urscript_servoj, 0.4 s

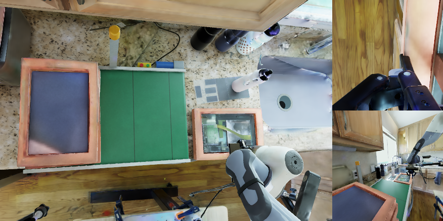R joints -22 7 -17 -141 4 148 47, 371 -314 55, -1 -1 -100, 100 -1 -1, 25. Camera 452 199 934, 13 -25 -96, -4 -97 24
servoj([-0.3887, 0.1195, -0.3016, -2.4525, 0.0712, 2.5777, 0.8254])
rq_move(183)

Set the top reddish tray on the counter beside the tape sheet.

servoj([-0.3919, 0.1579, -0.2946, -2.4429, 0.1037, 2.6030, 0.7957])
rq_move(255)
